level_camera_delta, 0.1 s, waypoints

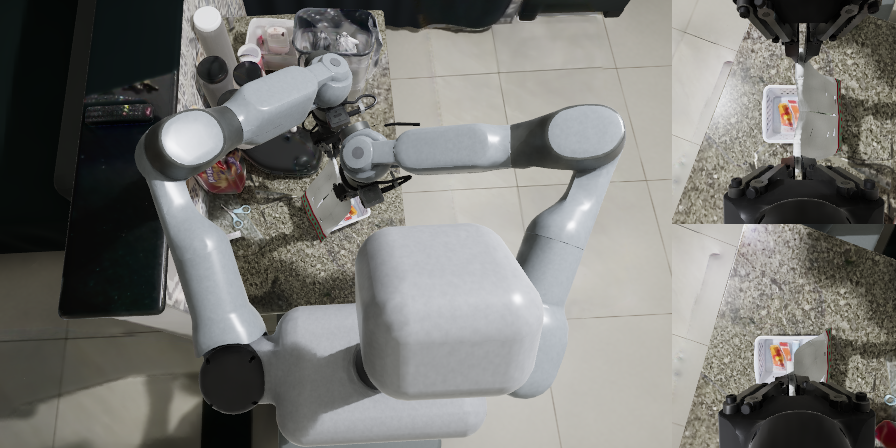R 27 1102 425, -6 99 13, -91 0 -41, 9. L -15 1104 530, 5 99 -13, -92 0 -40, 9. Camera 1352, -1 95 31, 100 1 0

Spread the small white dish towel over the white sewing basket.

R529532510499500500495 L526531511500499500495
